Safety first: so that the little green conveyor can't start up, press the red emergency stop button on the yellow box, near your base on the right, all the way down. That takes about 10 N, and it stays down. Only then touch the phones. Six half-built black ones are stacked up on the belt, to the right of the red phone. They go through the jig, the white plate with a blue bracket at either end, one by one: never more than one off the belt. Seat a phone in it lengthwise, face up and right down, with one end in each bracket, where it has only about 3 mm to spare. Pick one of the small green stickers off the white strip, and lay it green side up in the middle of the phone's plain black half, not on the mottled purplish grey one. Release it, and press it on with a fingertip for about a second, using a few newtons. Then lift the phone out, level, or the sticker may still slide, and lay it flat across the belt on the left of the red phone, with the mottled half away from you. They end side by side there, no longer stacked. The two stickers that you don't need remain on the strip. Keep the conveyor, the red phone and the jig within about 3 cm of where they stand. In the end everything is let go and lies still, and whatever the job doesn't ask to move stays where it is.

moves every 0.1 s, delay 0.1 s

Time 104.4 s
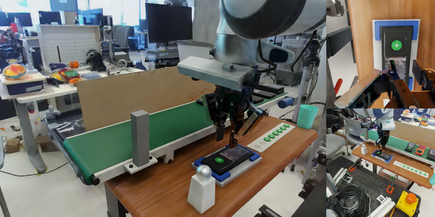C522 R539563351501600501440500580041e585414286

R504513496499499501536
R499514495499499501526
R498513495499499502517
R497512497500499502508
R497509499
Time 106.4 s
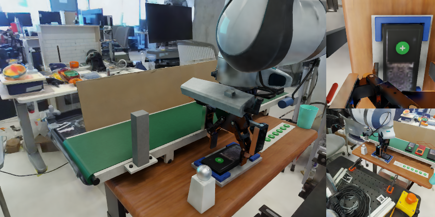C522 R539573351500600501439499579077e580419290

R503500497
R501500498
hold
hold
hold
R500500500499500500460
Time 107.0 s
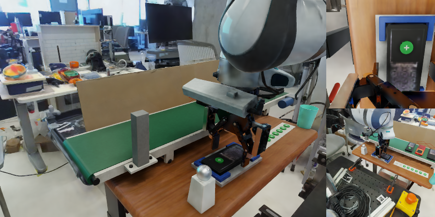C522 R540573350500600501439500579077e581418290

R500501500500500500460
R500501501500500500462
R499501501500500500473
R499501501500500500482
R499501501500500500483
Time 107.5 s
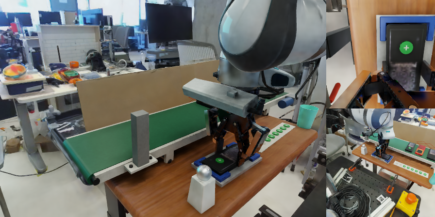C522 R540573350501600500439500579053e581418289

R499501501500500500483
hold
R500493498
R500486495
R500473495
R501462495
R501451501501489499490
R502445505501479499490
R501455515501470499490
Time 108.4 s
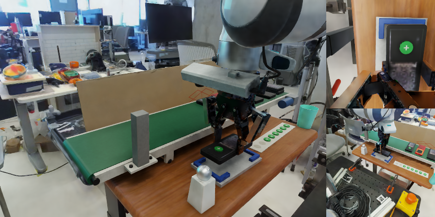C522 R538562350500600500432500573053e586414287

R501466524501465499490
R499482534501463498490
R496493542501462498490
R492501546501461498490
R489506548502461497490
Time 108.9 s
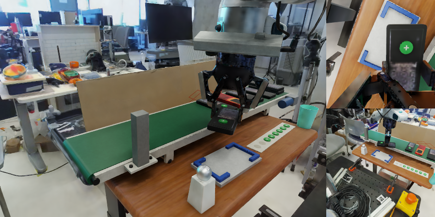C522 R537551359497600499406498535053e592411288

R488509550502461497490
R487510550502461497490
R486510551501461497490
R486509551501460497490
R486509552501460497490
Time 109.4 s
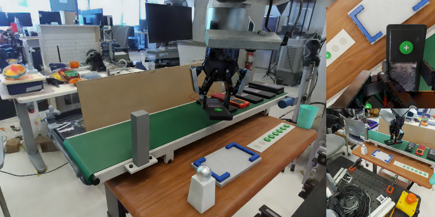C522 R534551375497600499401497486053e589416296

R486509552502461497490
R486513550502461497490
R486517548502461497490
R489523536501472497490
R492527525501484497490
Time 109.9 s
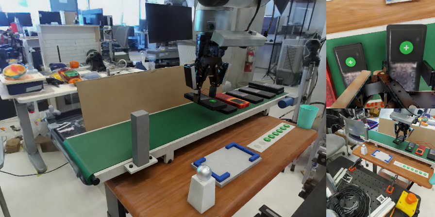C522 R531552389497600499418498443053e588423305

R495527516501492497490
R497525512501496497490
R498520511502497498490
R499517511503498498490
R499514512503499498490
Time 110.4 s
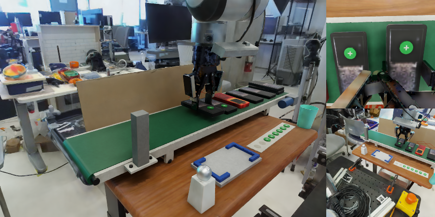C522 R531559391499600497422497438053e586428310

R499513513503499499490
R498511513503499499490
R497510512503499499490
R496509511504499499490
R495509510504499499490
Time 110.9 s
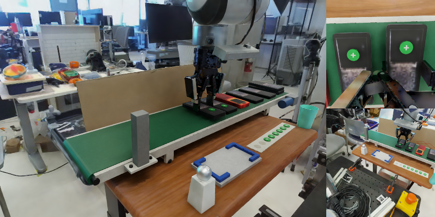C522 R532560392499600497421497438053e586430311

R495509509503499499490
R496509509503499499490
R497508508503499498490
R497506506
R498503503
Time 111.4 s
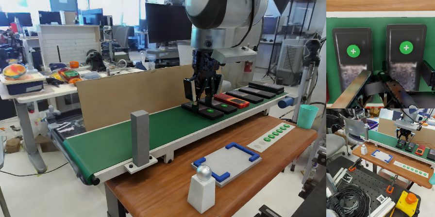C522 R531562394499600500423499436053e585431311

R498500501
hold
hold
hold
hold
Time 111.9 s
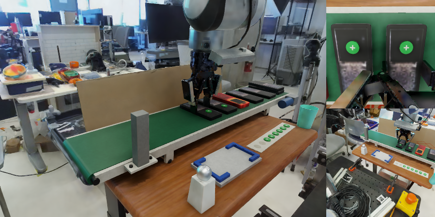C522 R530562394500600500422500437053e585432312

R502500499
R502500499
R502500499
R502500499
R502500499
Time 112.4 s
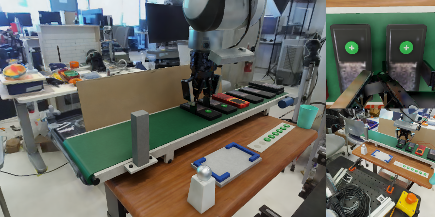C522 R530562394500600500422500437053e585432312

R502500499
R502500499
R502500499500500500514
R502500499500500500511
R502500499500500500511
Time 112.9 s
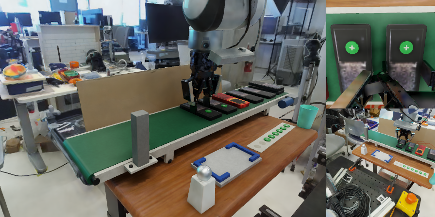C522 R530562394500600501422501437061e584431311

hold
R500482499
R499465499
R513457509
R527453518
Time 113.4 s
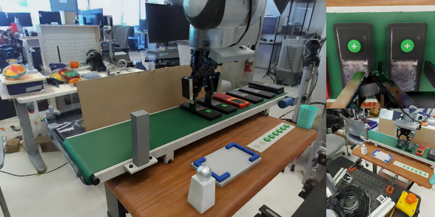C522 R530558396500600502422501438064e586430311

R545464529498500500517
R556478537498499500517
R561489543498499501514
R560495545498498501500
R556497545497498501500
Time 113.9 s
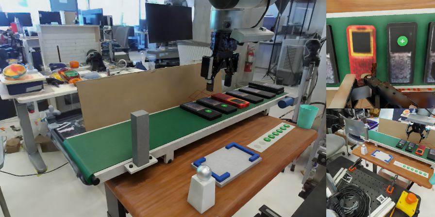C522 R551550409501600503420502440081e593427313

R552498546497498501500
R549500548497498502500
R548501550498498502500
R548501551498498503500
R548501551498498503500
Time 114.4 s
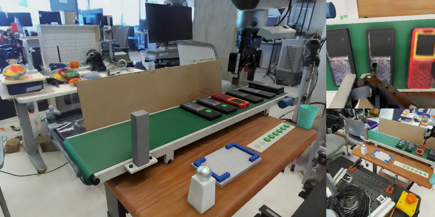C522 R574549426503600502419503441081e601432321

R549501552497498503500
R549500553498497503500
R549501555498497503500
R549501555498498504500
R546508553498498504500
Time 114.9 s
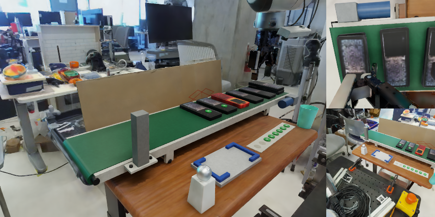C522 R597549442503600501419503442081e608443330

R543514552499498504500
R526520539499497504500
R509524527500497504500
R497523517500497504500
R491518511500497504500
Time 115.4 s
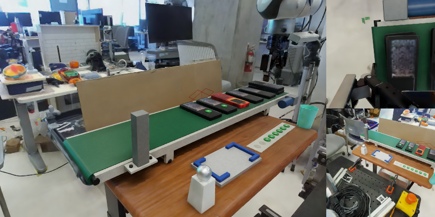C522 R610556453504600500418503442081e614458337

R491511509500497504500
R493506508500498505500
R494502507500498505500
R495500506500498505500
R496498505500498505500
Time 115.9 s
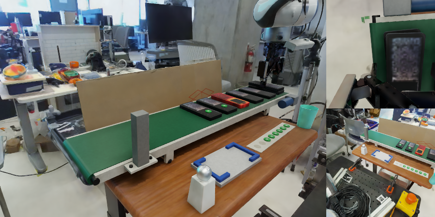C522 R608560454504600500419503442081e614463338

R496498505500498505500
R496497505500498505500
R496497505500498505500
R497498504500498504500
R498499502500499503500
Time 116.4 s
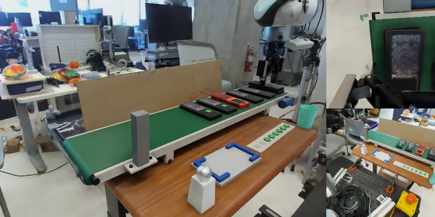C522 R608559455501600501419501441081e614463339

R499500501
hold
hold
hold
hold
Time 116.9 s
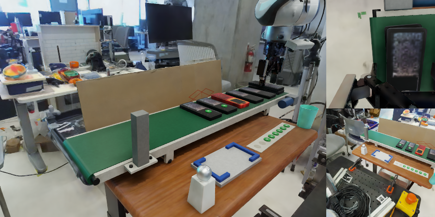C522 R607559455499600501420500440081e615464339

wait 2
R500500499499500499460
R500501499499500499460
R500501500500500499460
R501501501500500499468
R501501501500500499478
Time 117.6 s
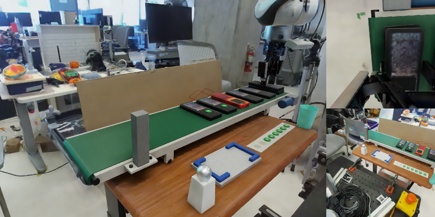C522 R607559455499600500420499440053e615465339

R501501501500500499483
R501501501500500499483
R501501500500500499483
R501487500
R502472500
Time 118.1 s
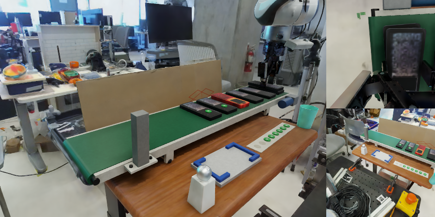C522 R607559455499600500420499440053e615464339

R490464489500490499490
R480460478500480499490
R464468460499475499490
R452479444499475499490
R445488434499476500490
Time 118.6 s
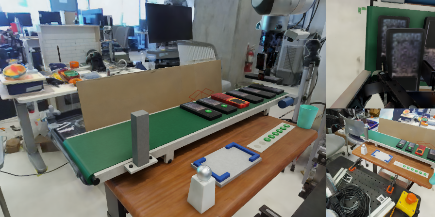C522 R598550452500600501433500426053e612455336

R444493427499477500490
R446494424499477500490
R449493424500477500490
R451492424500477500490
R451492425501477500490
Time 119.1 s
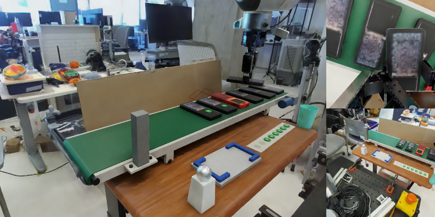C522 R575550433499600499455499410053e604439327

R452492426501477500490
R452492427501477500490
R452492428501477500490
R452492429502477500490
R452492430502477500490
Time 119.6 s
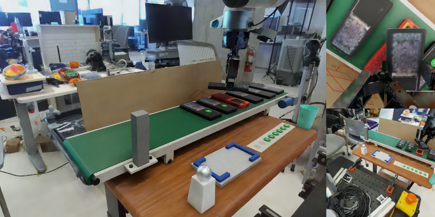C522 R553550412499600498481498402053e599429318

R453492431502477500490
R456493429502477500490
R460493428502476500490
R474493422502475500490
R486493417502474500490
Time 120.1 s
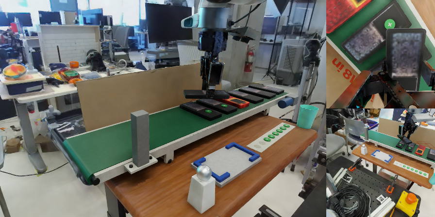C522 R532550390500600498509498400053e595423310

R508493414502474500490
R525492412502474500490
R538499413502473500490
R545506415503472500490
R541527430503471501490
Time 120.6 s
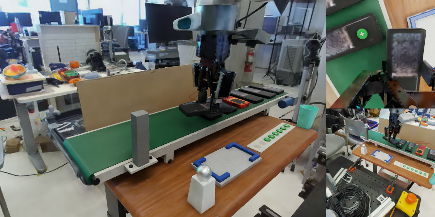C522 R532551364500600497539497408053e597416301

R536545445503471501490
R527546464502479501490
R518540477501487501490
R511528486501493501490
R507519491502495501490
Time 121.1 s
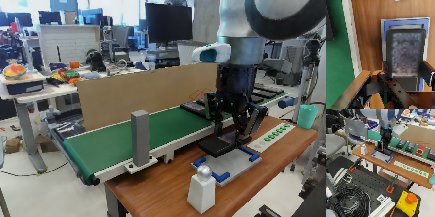C522 R540566352501600498558498419053e597415300

R506511492502496501490
R505507493502497501490
R505503493502497501490
R504500493502497501490
R504499493502498501490
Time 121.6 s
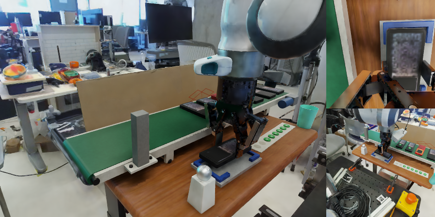C522 R540570352500600498559498419053e596417303

R504499492
R504499492
R505499492
R505499491
R506498492
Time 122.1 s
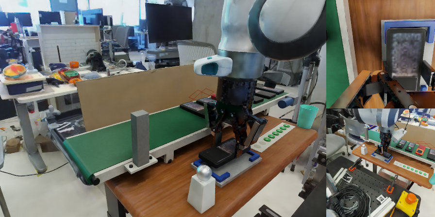C522 R540570352499600499560499420053e596417303

R505497494
R504495497
R502494499
R501495500
R500497500
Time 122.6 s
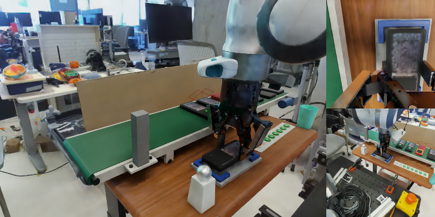C522 R541570350499600500561500421053e596416302

hold
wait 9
R499505501
R499508501
R498509501
R497507502
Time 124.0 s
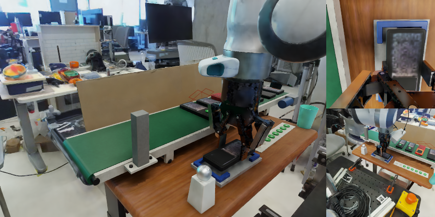C522 R542570349500600499561499421053e597416301

R496505503
R495503505
R494502506
R494501506
R494501506
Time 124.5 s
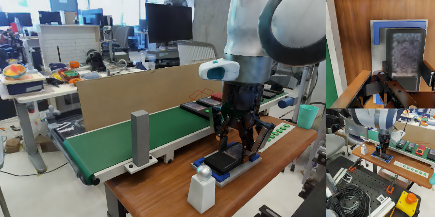C522 R542571349500600499561499421053e596417302

R495502505
R496502503
R498502502
hold
hold
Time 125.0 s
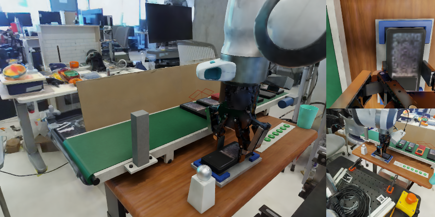C522 R541572350500600499561500420053e596417303

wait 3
R500500499
R500501499
R500502499
R501504499
R501505499
R501505499
R501504499
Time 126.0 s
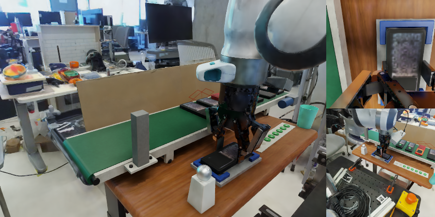C522 R541573351499600500561500420053e595418303

R500502499
hold
hold
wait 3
R501500500500499500518
R501500500500499500518
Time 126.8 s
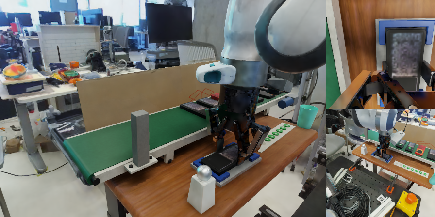C522 R541573350499600500561500421053e595418304

R501500500499499500518
R501500500499500500509
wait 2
R501486499
R502473498
R505466500499515500500
